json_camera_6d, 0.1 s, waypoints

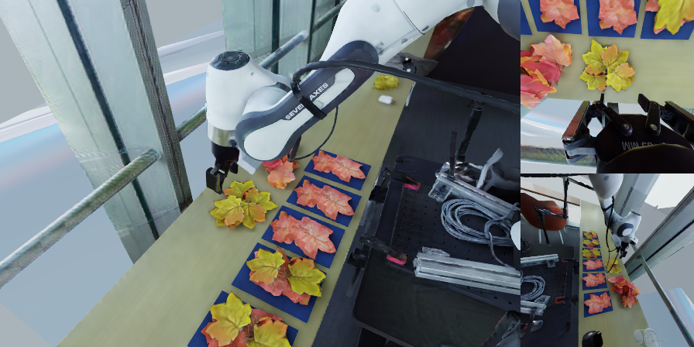R -89 21 797, -11 65 76, -44 65 -62, 77. Camera 682, 0 -73 -68
{"arm": {"position": [-0.089, 0.021, 0.797], "rotation": [0.889, 0.403, -0.217, -0.445, 0.648, -0.619], "gripper": 0.077}}

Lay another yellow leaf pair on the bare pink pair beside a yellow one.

{"arm": {"position": [-0.106, 0.041, 0.808], "rotation": [0.986, 0.164, -0.036, -0.145, 0.725, -0.674], "gripper": 0.077}}
